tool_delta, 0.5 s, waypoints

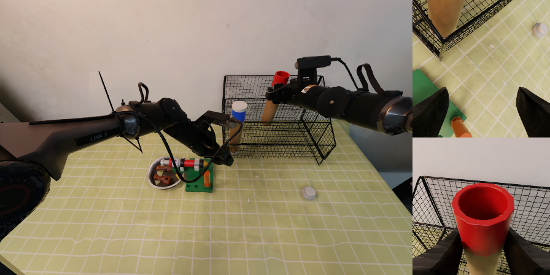R 213 293 475, -19 41 89, 98 3 19, 41. L 31 410 309, 57 82 9, 63 -36 -69, 69. Camera 548, -2 73 69, 100 2 0

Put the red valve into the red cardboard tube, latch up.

R516498490502499499459 L509517513495503486501
